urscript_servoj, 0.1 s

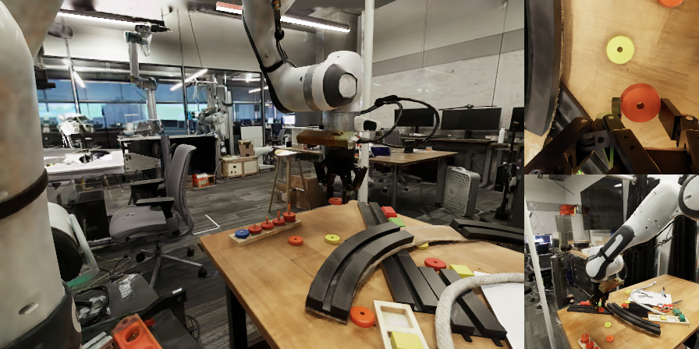R joints 8 26 -2 -111 2 137 3, 621 73 102, -1 1 -100, -4 100 1, 37. Camera 61 -295 305, 63 75 -21, 76 -65 -3
servoj([0.1424, 0.4551, -0.0290, -1.9290, 0.0392, 2.3911, 0.0482])
rq_move(139)

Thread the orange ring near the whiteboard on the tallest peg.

servoj([0.2030, 0.4162, -0.0279, -1.9827, 0.0159, 2.4177, 0.1526])
rq_move(253)
